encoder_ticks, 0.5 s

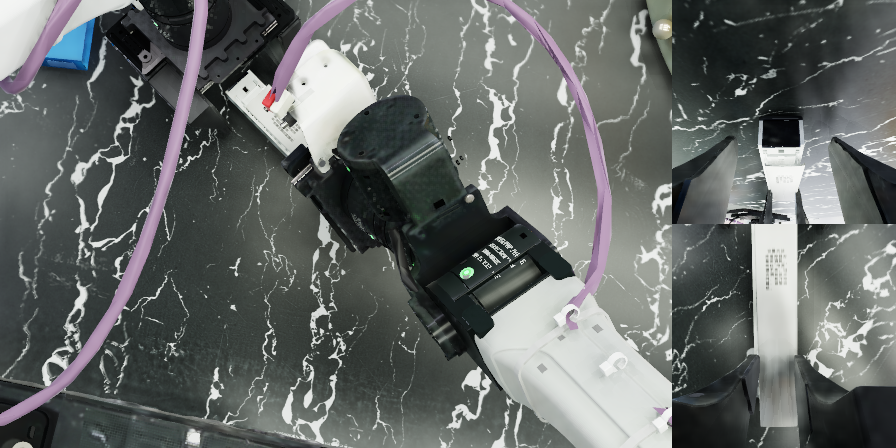R joints 47 101 54 0 -6 -6, 279 18 40, 38 57 -72, 83 -55 0, 27. L joints -22 122 90 -59 6 -78, 339 113 21, -6 -10 -99, 84 -54 1, 67. Camera 143 -9 767, 13 3 -99, 22 -98 0
2587,3196,2663,2047,1978,1982,27,1800,3438,3067,1377,2121,1165,67

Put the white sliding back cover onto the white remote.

2593,3206,2680,2048,1984,1993,0,1800,3438,3067,1377,2121,1165,68
